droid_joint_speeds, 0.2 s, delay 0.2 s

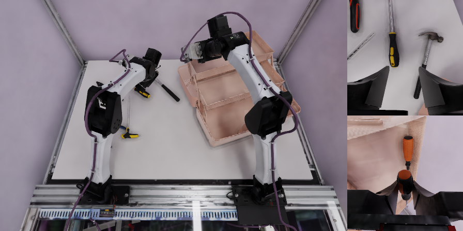R joints 21 127 134 -54 -1 -88, 552 -127 262, 65 27 -72, 68 22 70, 29. L joints -21 129 111 -48 -30 -71, 508 171 100, 52 36 -78, 77 -60 23, 64. Camera -126 11 858, 51 2 -86, 1 -100 -2

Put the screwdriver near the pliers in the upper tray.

[0.01, 0.00, -0.01, -0.01, 0.01, 0.01, 1.00, -0.01, -0.01, -0.02, 0.02, -0.01, -0.02, 0.30]
